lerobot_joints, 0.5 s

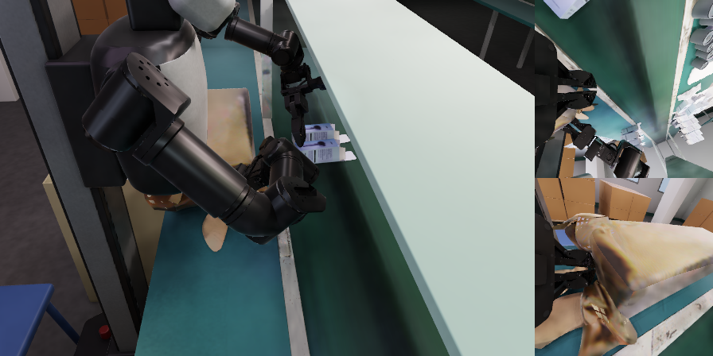R joints -52 -12 88 -95 -91 58 -2, 111 176 62, -49 54 -69, 74 -16 -66, 3. L joints -55 78 -71 -91 75 49 -55, 361 302 149, 1 -78 -62, -47 -55 69, 3. Camera 181 -809 818, 6 81 -58, 100 -7 0
{"right_j1.pos": -52.3, "right_j2.pos": -12.4, "right_j3.pos": 87.8, "right_j4.pos": -95.1, "right_j5.pos": -91.2, "right_j6.pos": 58.5, "right_j7.pos": -1.9, "right_grip.pos": 4, "left_j1.pos": -55.1, "left_j2.pos": 78.3, "left_j3.pos": -71.2, "left_j4.pos": -90.8, "left_j5.pos": 74.7, "left_j6.pos": 49.0, "left_j7.pos": -54.8, "left_grip.pos": 3}

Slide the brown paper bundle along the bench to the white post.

{"right_j1.pos": -50.7, "right_j2.pos": -13.6, "right_j3.pos": 86.4, "right_j4.pos": -96.2, "right_j5.pos": -88.7, "right_j6.pos": 55.0, "right_j7.pos": 2.9, "right_grip.pos": 4, "left_j1.pos": -55.1, "left_j2.pos": 78.3, "left_j3.pos": -71.2, "left_j4.pos": -90.8, "left_j5.pos": 74.7, "left_j6.pos": 49.0, "left_j7.pos": -54.8, "left_grip.pos": 4}
